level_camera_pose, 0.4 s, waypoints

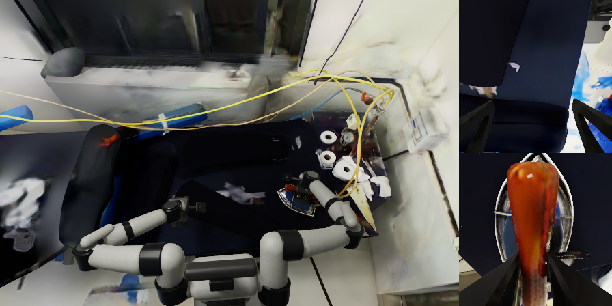R 327 1270 522, 0 100 -5, 32 5 95, 31. L -240 1207 381, 0 100 -2, 8 -2 -100, 89. Camera 1386, -2 86 51, 100 2 0
R582817380500600495532505595031 L440802345500600498508498400089

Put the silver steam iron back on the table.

R587815387500600499537501593000
